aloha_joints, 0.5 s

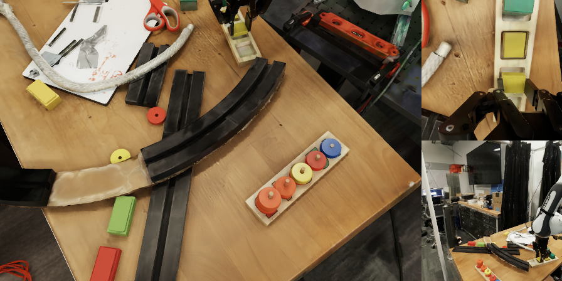R joints -2 3 -21 -162 8 165 -92, 332 -149 33, 0 0 -100, -88 47 0, 31. Camera 778 199 596, -33 -31 -89, -70 71 1
[-0.035, 0.058, -0.362, -2.829, 0.131, 2.877, -1.600, 0.38]

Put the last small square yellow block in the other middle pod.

[-0.042, 0.065, -0.357, -2.825, 0.132, 2.880, -1.607, 0.00]
